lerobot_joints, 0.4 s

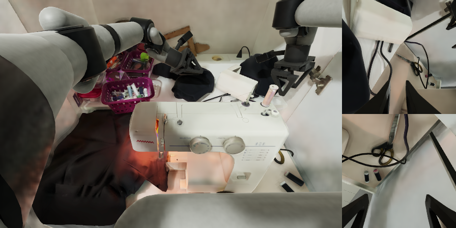R joints -87 35 -84 -69 12 77 -85, 490 -311 225, -25 -14 -96, 58 -82 -4, 70. L joints -72 12 -62 -43 75 44 -55, 605 -42 219, 1 -87 -50, -64 -38 66, 19. Torso joints 593. Base. Camera 62 61 558, 69 0 -72, -1 -100 -1
{"right_j1.pos": -87.5, "right_j2.pos": 35.3, "right_j3.pos": -84.4, "right_j4.pos": -68.5, "right_j5.pos": 11.7, "right_j6.pos": 77.2, "right_j7.pos": -85.4, "right_grip.pos": 77, "left_j1.pos": -72.0, "left_j2.pos": 11.5, "left_j3.pos": -61.9, "left_j4.pos": -42.9, "left_j5.pos": 74.9, "left_j6.pos": 44.4, "left_j7.pos": -55.5, "left_grip.pos": 21, "t1.pos": 593.1, "forward.pos": 0.0, "left.pos": 0.0, "turn_left.pos": 0.0}

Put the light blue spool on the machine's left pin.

{"right_j1.pos": -87.5, "right_j2.pos": 35.3, "right_j3.pos": -84.4, "right_j4.pos": -68.5, "right_j5.pos": 11.7, "right_j6.pos": 77.2, "right_j7.pos": -85.4, "right_grip.pos": 78, "left_j1.pos": -73.4, "left_j2.pos": 17.4, "left_j3.pos": -64.2, "left_j4.pos": -47.4, "left_j5.pos": 81.9, "left_j6.pos": 48.0, "left_j7.pos": -45.4, "left_grip.pos": 21, "t1.pos": 593.1, "forward.pos": 0.0, "left.pos": 0.0, "turn_left.pos": -0.1}
